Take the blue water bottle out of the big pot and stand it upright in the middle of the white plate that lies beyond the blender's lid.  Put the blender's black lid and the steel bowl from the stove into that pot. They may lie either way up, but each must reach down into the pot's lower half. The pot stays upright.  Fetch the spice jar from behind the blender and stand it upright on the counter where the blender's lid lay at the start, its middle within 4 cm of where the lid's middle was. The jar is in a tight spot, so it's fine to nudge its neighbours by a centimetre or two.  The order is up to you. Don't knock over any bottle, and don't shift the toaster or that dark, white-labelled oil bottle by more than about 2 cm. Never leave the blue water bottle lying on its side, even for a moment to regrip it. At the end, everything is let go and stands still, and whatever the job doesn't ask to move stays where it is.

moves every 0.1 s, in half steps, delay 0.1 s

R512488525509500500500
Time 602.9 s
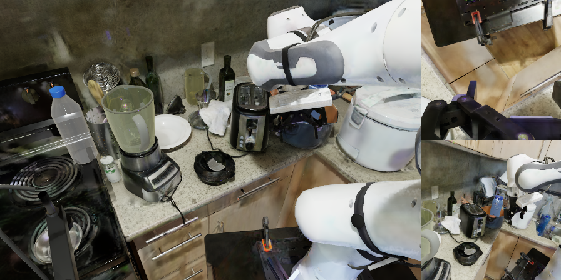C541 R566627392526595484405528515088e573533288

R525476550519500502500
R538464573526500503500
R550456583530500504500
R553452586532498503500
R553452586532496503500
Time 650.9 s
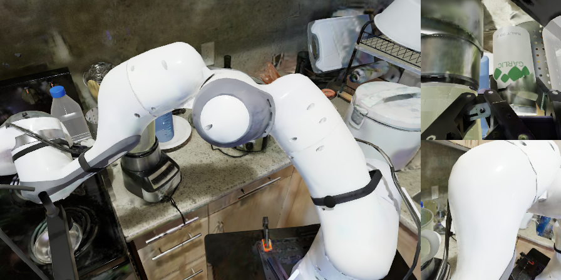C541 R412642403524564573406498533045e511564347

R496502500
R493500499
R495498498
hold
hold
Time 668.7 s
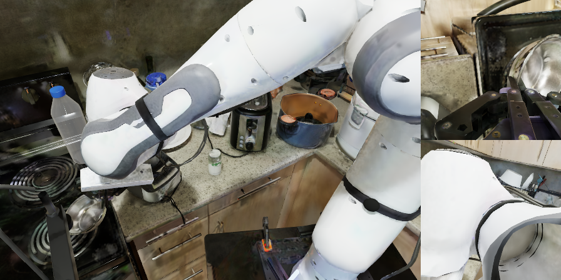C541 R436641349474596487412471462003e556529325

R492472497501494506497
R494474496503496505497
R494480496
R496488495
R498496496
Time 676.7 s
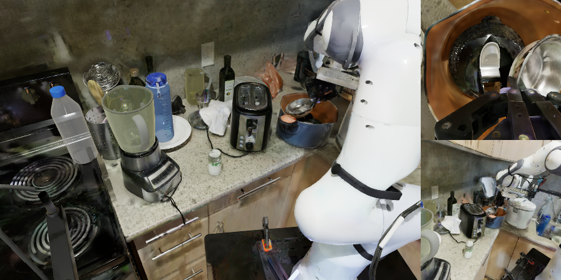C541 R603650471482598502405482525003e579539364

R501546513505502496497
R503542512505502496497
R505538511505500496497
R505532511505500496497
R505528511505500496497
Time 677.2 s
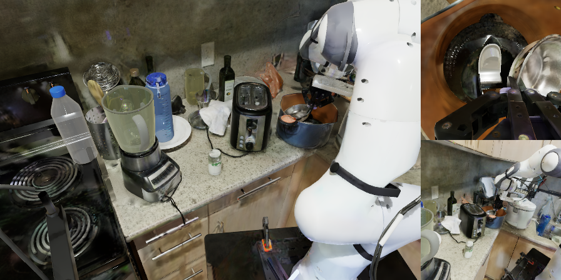C541 R602657472482598502405482526003e579541368

R505526511505500496497
R504526509505500496497
R504524509505500496497
R504520509505502496497
R507514510505502496497
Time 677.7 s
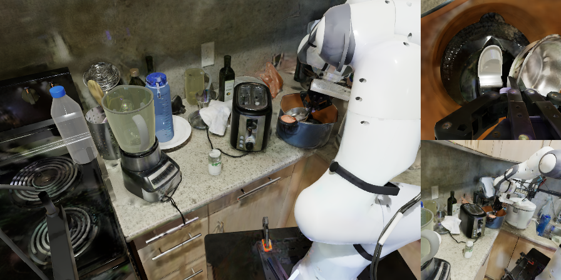C541 R601661472482598502405482526003e579542369

R507510510505500496497
R509506509505500496497
R509506509505500496497
R509506509505500496497
R505506506
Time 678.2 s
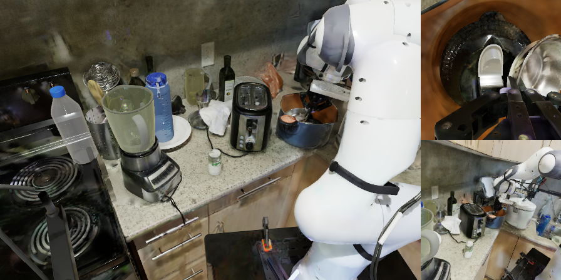C541 R602662473482598503405482526003e579542370

R504506503
hold
hold
hold
hold
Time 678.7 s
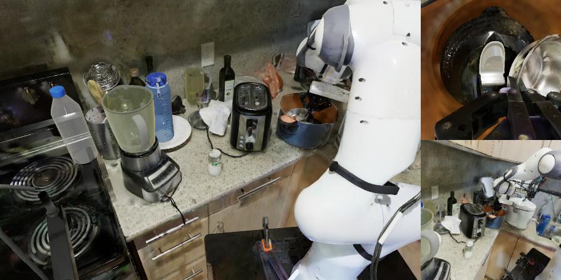C541 R602663473483598504405483525003e579543370

hold
R502498499500500500527
R502498499500500500527
R502498499500500500525
R500498500500500500515
R499498498500500500505
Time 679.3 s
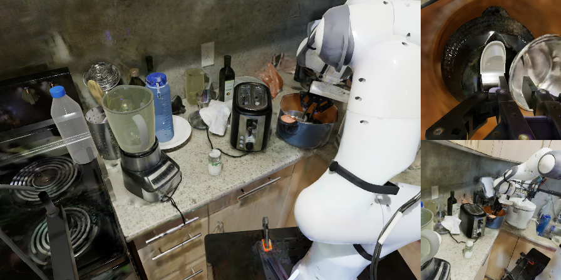C541 R602663473483598504405483525027e579542370

hold
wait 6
R506454495500500500505
R512410492500500500505
R508372483500500500528
R503348472496502502524
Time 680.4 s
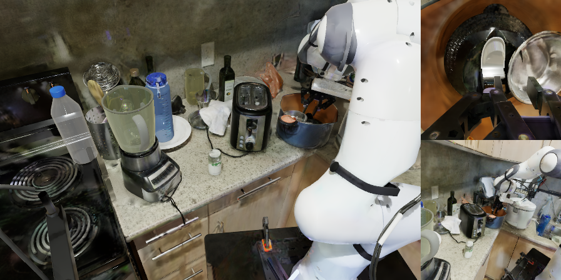C541 R603657474484599506404483524037e579541367

R497342464495504503540
R493346461495506503540
R495396469494506501530
R497444479494506501521
R499486487492504502511
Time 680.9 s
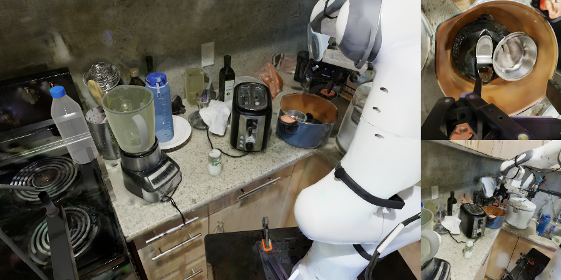C541 R603630470483598508404482523081e580533354

R499508494491504500500
R500512496491504500500
R500510496491504500500
R499508498494504501500
R502502504
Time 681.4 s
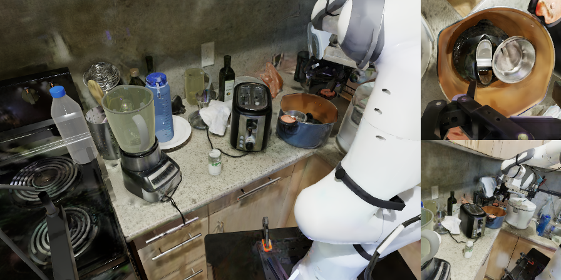C541 R603629468483598505405482525088e580533353

R501498506
R499496507
R498496505
hold
hold
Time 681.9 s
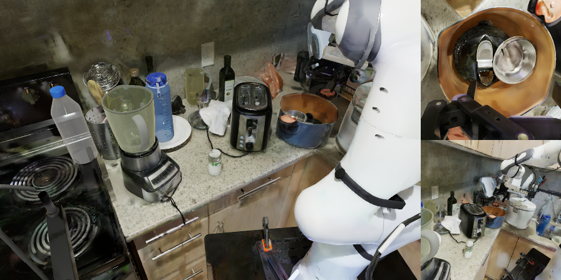C541 R603629468483599504405483526088e580533354

hold
hold
hold
hold
hold
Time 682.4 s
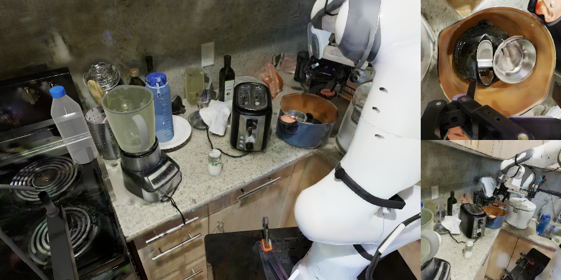C541 R603629469483599504405483526088e580533354

hold
hold
hold
hold
hold
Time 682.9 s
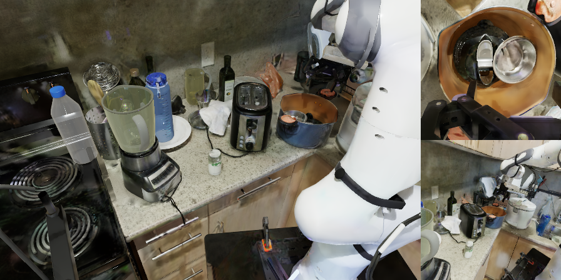C541 R603629469483599504405483526088e580533354

hold
hold
hold
hold
hold
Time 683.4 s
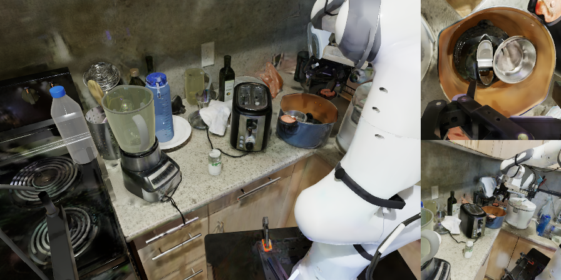C541 R603629468483599504405483526088e580533354

done
